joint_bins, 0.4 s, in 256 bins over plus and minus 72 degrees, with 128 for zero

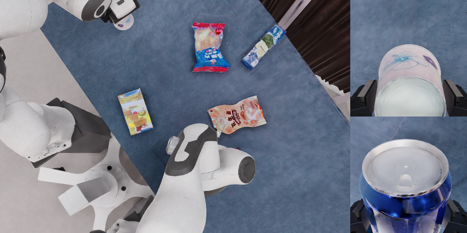R joints 23 5 -10 -152 43 136 -15, 330 -93 80, -29 41 -87, -81 -59 -1, 61. L joints 11 -1 10 -147 0 146 65, 420 405 140, 0 0 -100, -100 0 0, 60. Camera 307 -93 1214, 5 10 -99, 81 -58 -1

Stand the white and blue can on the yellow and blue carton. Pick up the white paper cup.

128 126 128 128 126 127 130 184 128 128 128 128 128 128 128 180
